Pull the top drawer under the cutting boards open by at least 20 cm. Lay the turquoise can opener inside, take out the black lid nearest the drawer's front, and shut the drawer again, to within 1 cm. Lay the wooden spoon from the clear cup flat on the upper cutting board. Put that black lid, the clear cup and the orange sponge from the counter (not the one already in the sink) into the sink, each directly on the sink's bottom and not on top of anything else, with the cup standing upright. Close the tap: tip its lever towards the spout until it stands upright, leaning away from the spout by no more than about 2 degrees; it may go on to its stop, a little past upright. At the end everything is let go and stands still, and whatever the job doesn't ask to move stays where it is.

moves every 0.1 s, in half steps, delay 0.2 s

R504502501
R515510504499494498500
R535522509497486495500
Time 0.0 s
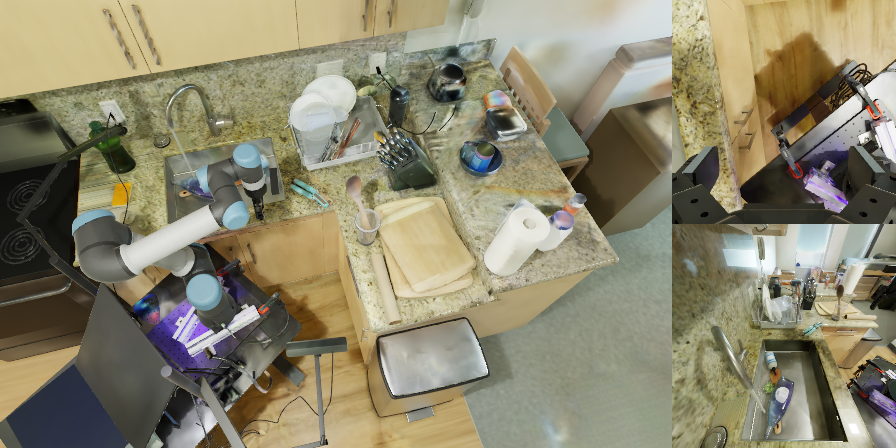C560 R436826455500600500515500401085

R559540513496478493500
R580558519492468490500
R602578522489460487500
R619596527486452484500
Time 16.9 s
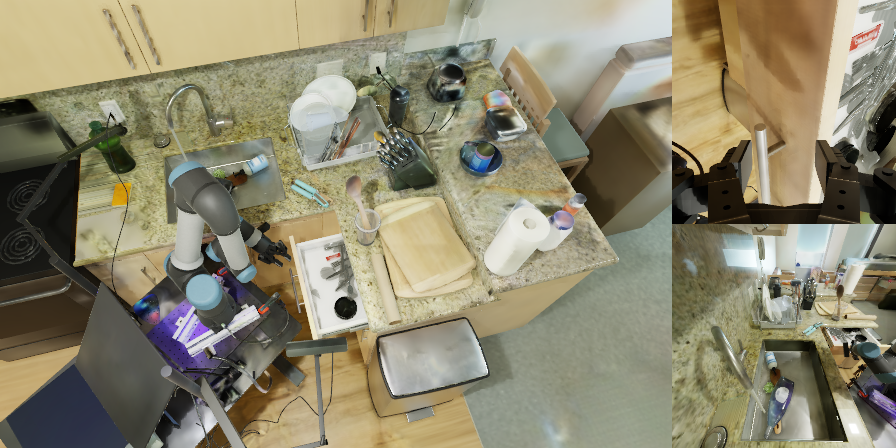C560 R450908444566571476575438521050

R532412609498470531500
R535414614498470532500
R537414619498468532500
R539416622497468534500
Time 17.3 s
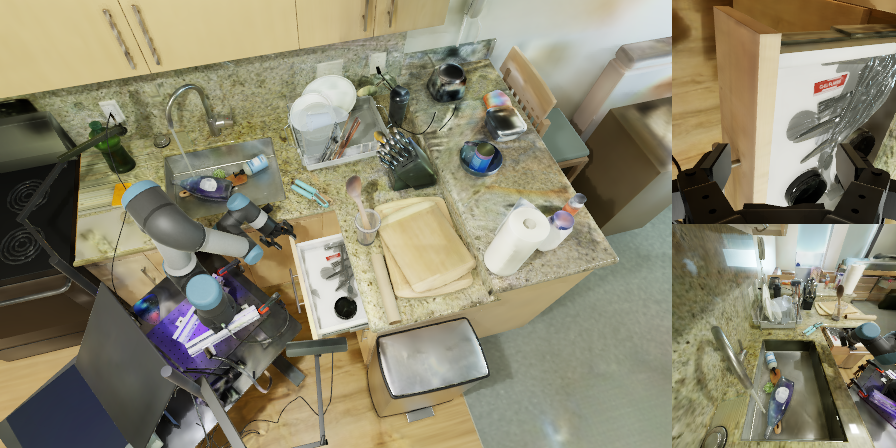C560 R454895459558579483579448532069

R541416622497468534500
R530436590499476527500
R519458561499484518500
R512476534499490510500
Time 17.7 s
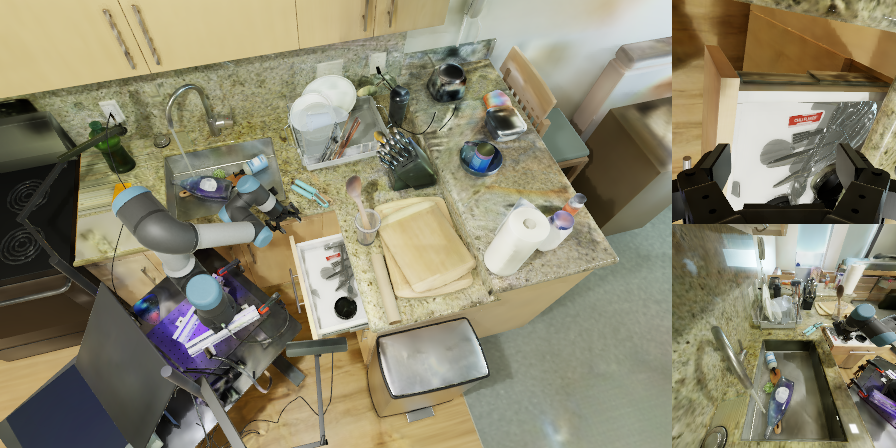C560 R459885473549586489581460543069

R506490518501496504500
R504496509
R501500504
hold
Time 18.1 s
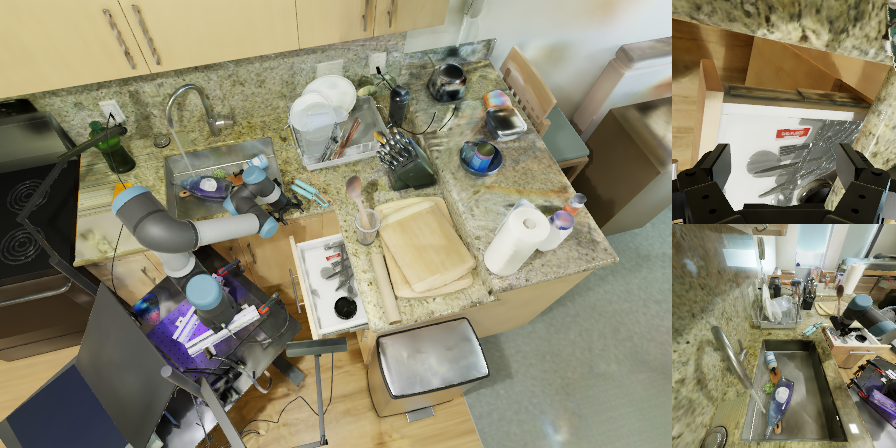C560 R461881479545589492580464548069

hold
R500504500
R500504498
hold
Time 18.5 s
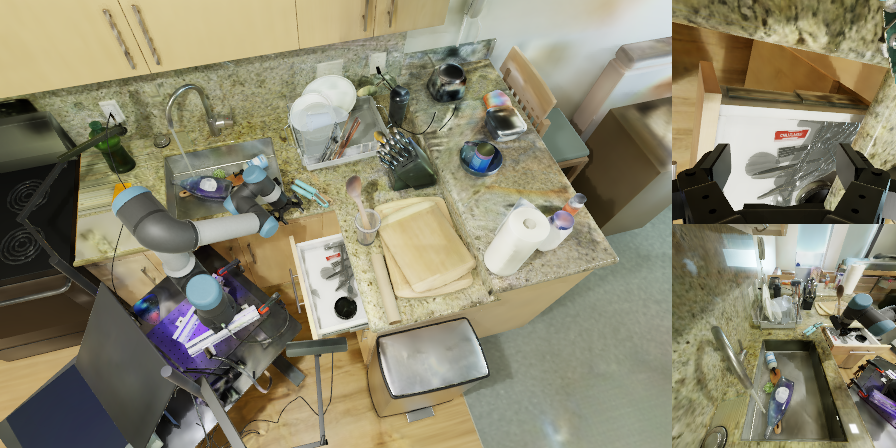C560 R461881479545589492580464547069

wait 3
R504502509499496504500
R515502537497488514500
R530502576494476525500
R546500617492462539500
R558500651491450549500
R565500674493444558500
R565500680497440561500
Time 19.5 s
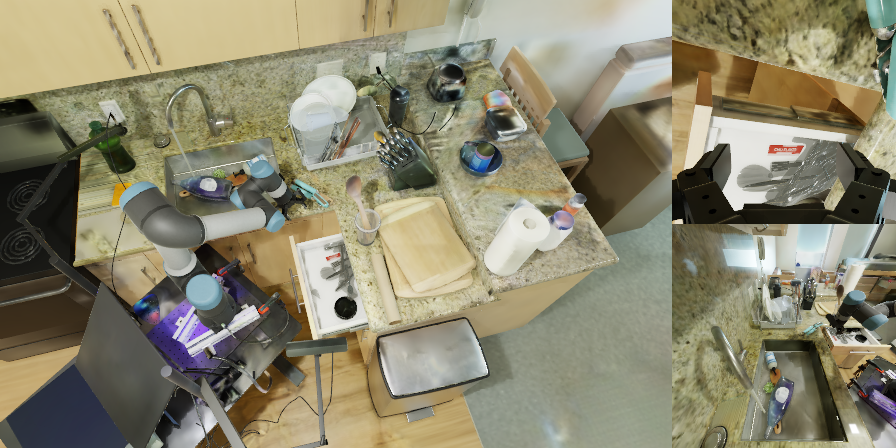C560 R464881487537593493579473555069

R559500672500444558500
R548498649503450552500
R535498614504462540500
R522498576503474528500
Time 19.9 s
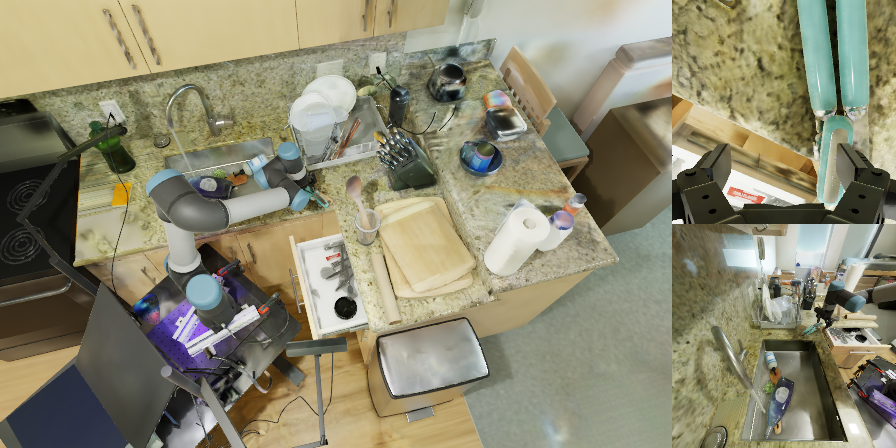C560 R471882507514599497568492573069

R513498545502486515500
R507498522502492509500
R503498511
R500498506
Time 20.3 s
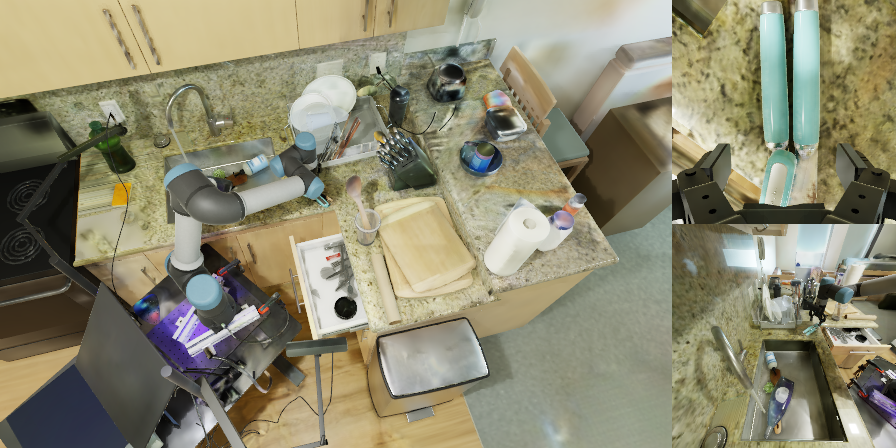C560 R475882518501600500558500581069

R501498504
hold
hold
hold
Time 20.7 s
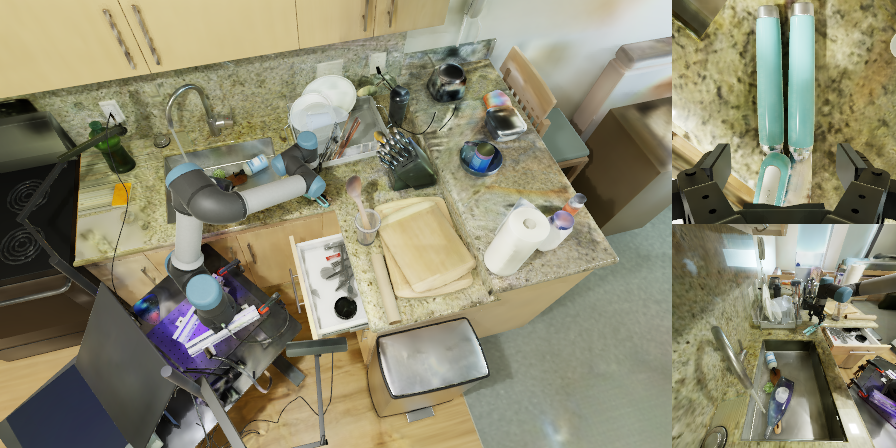C560 R475882519500600500558500582069

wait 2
R500510498
R500522498
R500532498
R500540498
R499534498
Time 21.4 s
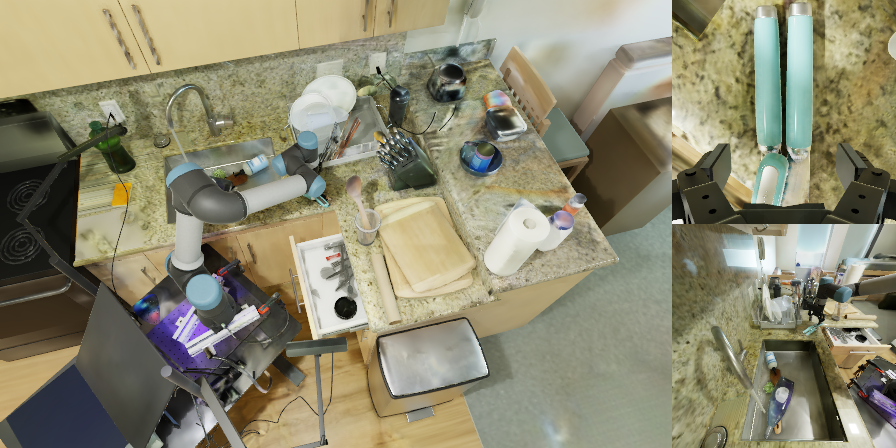C560 R475882519500600500557500582069

R499534498
R499534498
R499532498
R499532498
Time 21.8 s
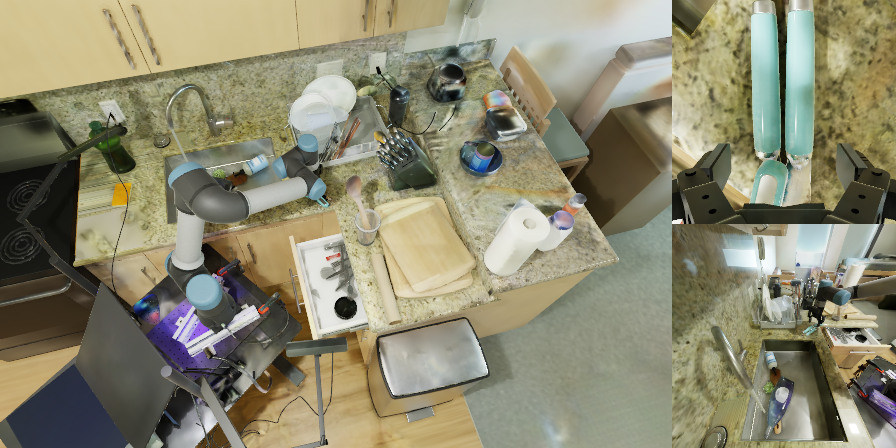C560 R475886520500600500558500582069

R499530498
R499530498
R499526498
R499524498
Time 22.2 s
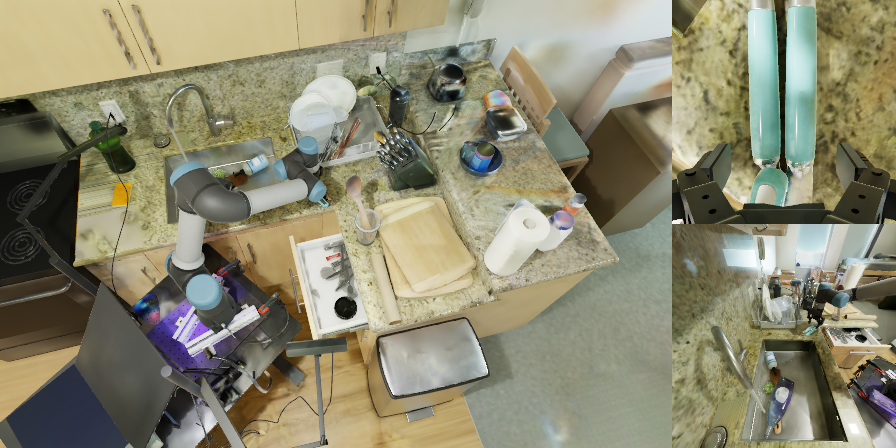C560 R475889520500600500558500582069

R499524498
R499522498
R499522498
R499520498
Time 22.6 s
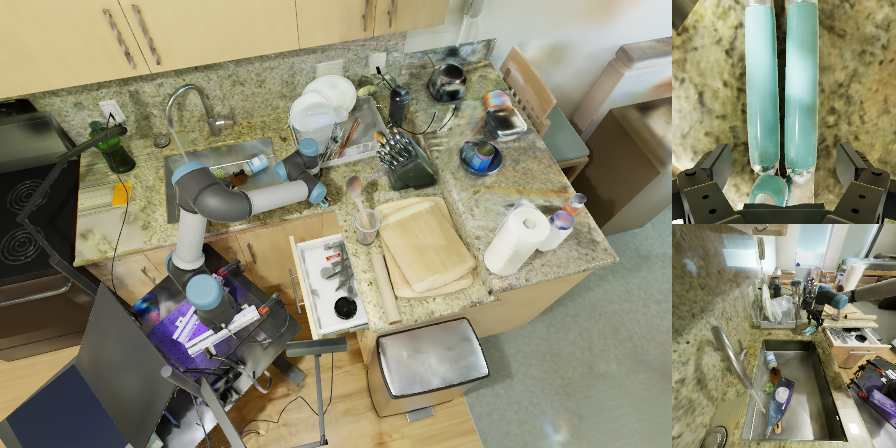C560 R476892520500600500558500582069

R499518498
R499516498
R499516498
R499514498
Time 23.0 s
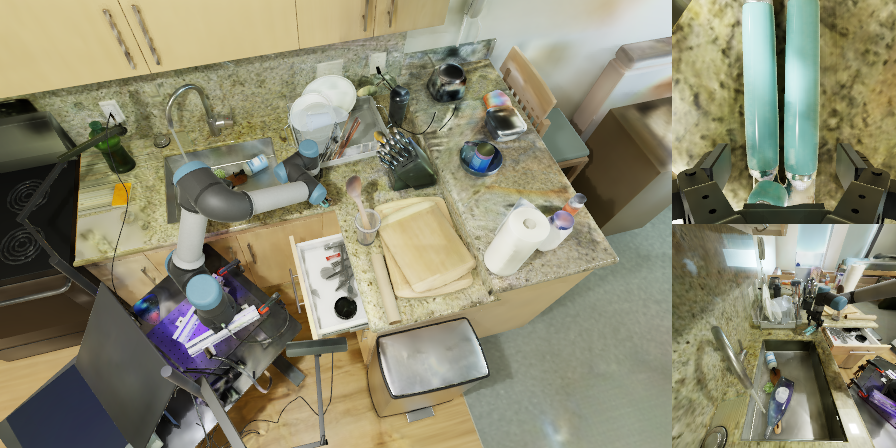C560 R476894520500600500558500582069

R499514498
R497514497
R497514497
R497512497
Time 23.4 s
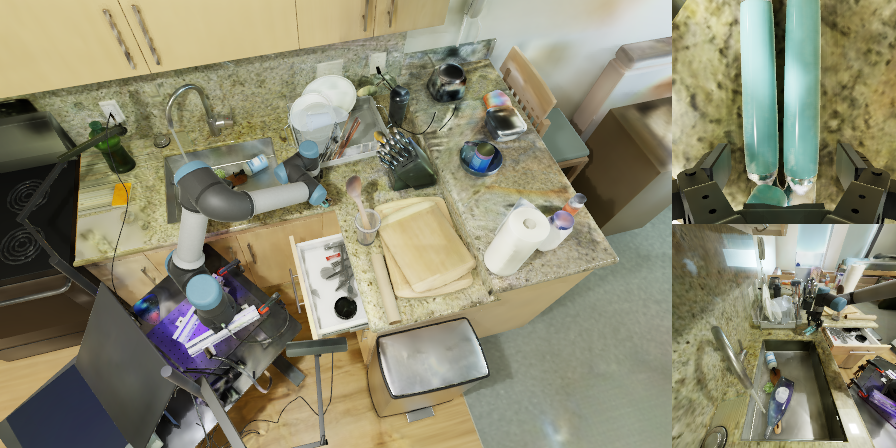C560 R476895520500600500558500582069

R499512498
R499512498
R499512498
R499512498
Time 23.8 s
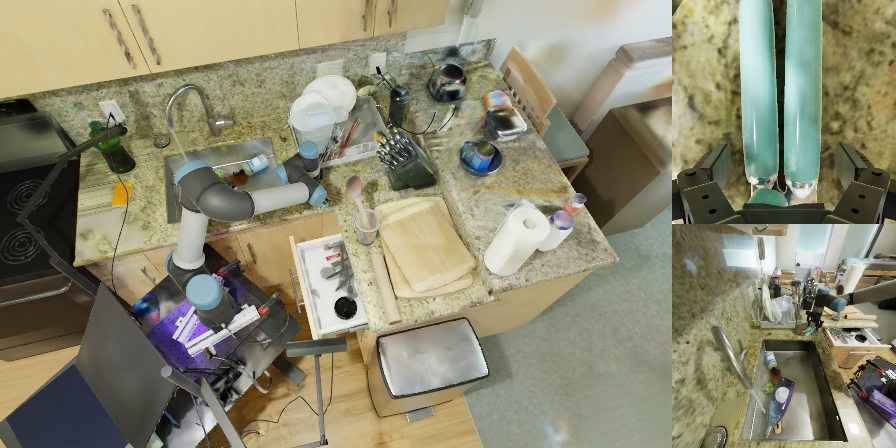C560 R476896520500600500558500582069

R497508497498498500460
R497504497498498500460
R497502497498498500460
R497502497
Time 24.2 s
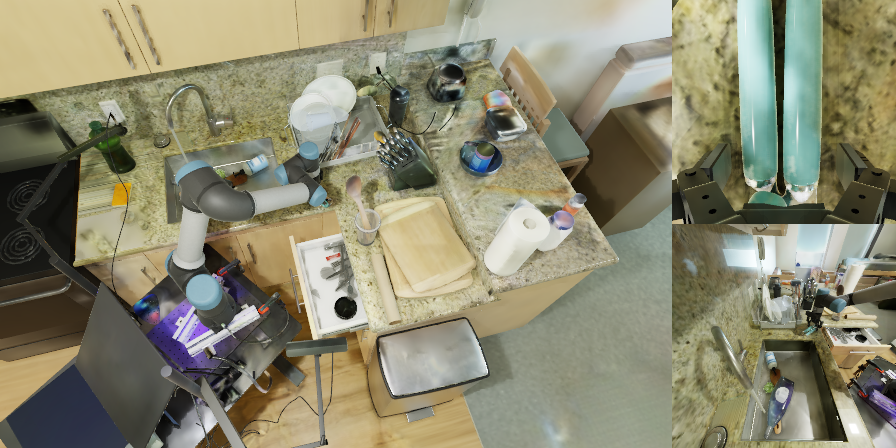C560 R476897520500600500557500582069

R496502499500500500460
R496502499500500500460
R496502499500500500460
R496502499500500500460
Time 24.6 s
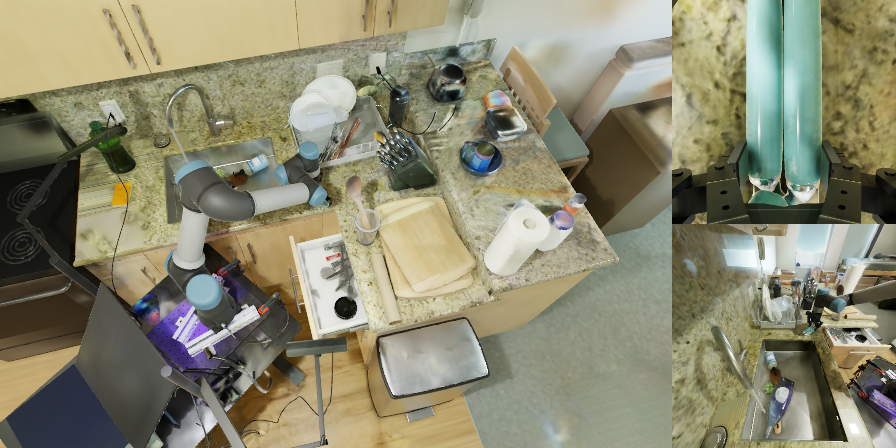C560 R476897520500600500557500582044

R496502499
R496502499
R496502499
R496502499
R496482499
R496462499
R498440485500504500490
R502420476500508500490
R506418460500514500490
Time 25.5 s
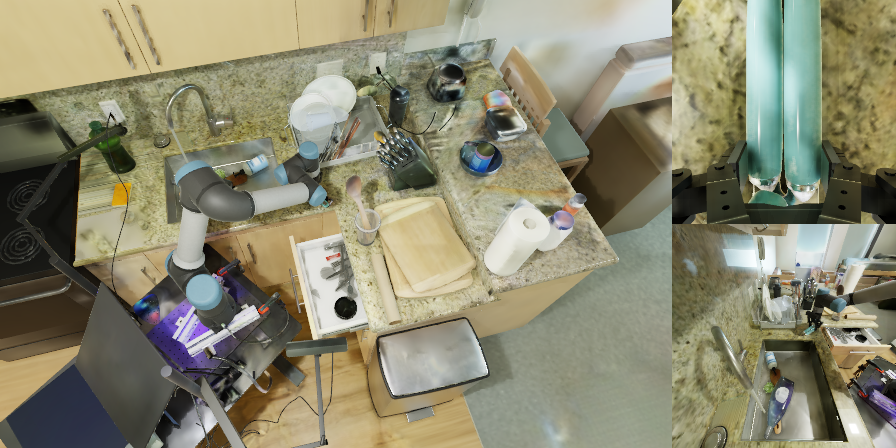C560 R476896519500600500557501582044

R511422449500520498490
R511442457500518498490
R508460467500514498490
R505476481502508499490
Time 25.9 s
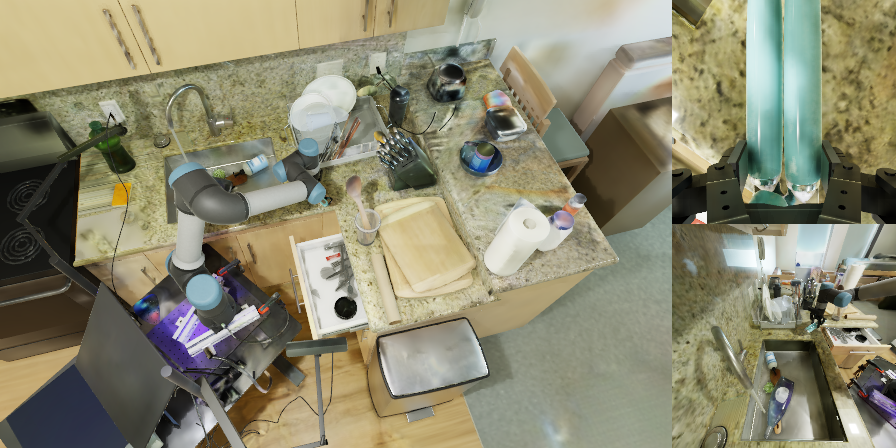C560 R476887515499600499562501579044

R503486488
R503490495
R503492497
R502494499
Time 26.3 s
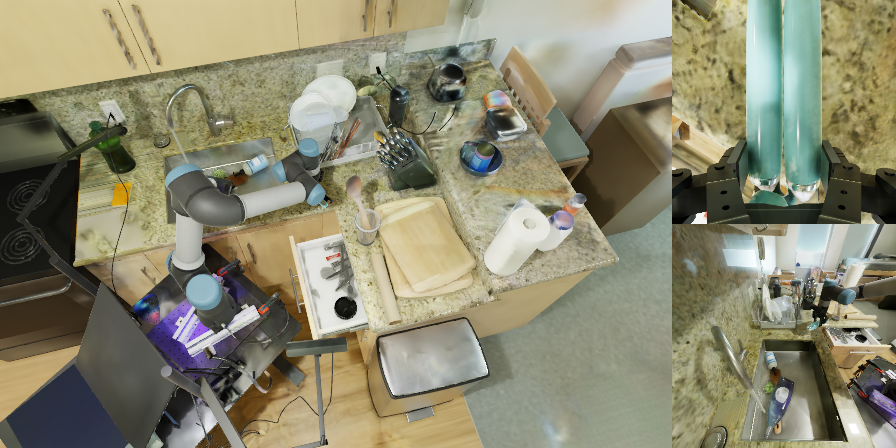C560 R476884512500600500564501577044

R502496500
hold
hold
hold
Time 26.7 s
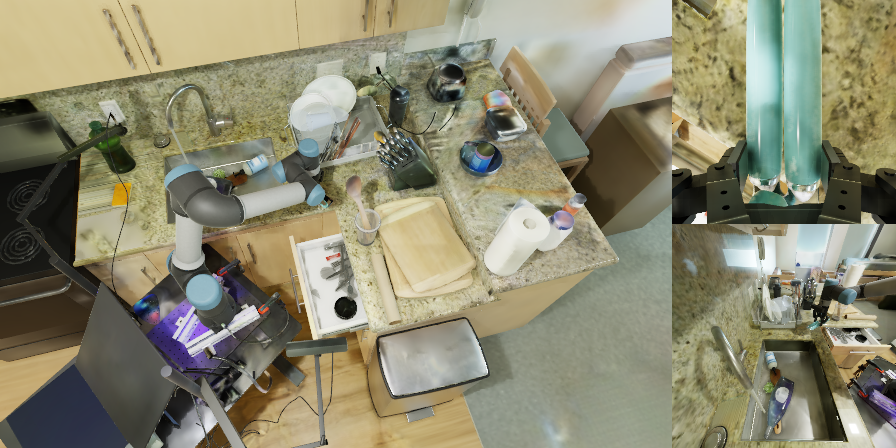C560 R477884512500600500564500577044

hold
R509502480498504500490
R536504425498518500490
R565510345498536500490
R584518261500556500490
R571516289500550500490
R564522244500562500490
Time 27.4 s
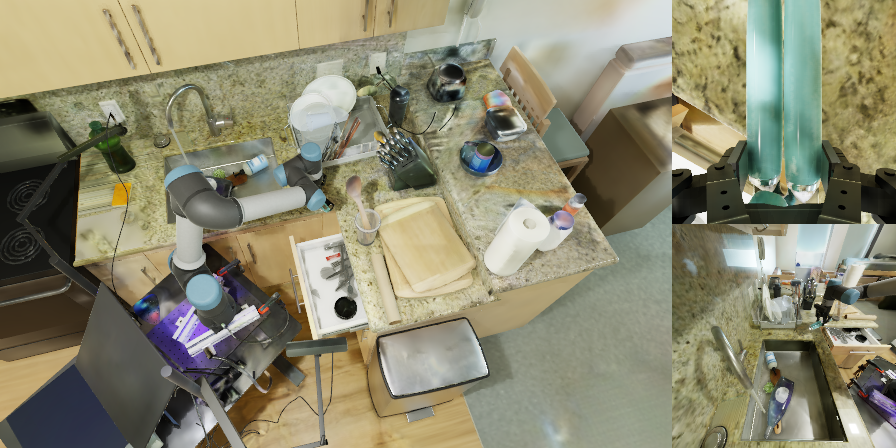C560 R481884504500600500569500572044

R544528218500568500490
R528524272500556500490
R510528261500560500490
R494530284500556500490
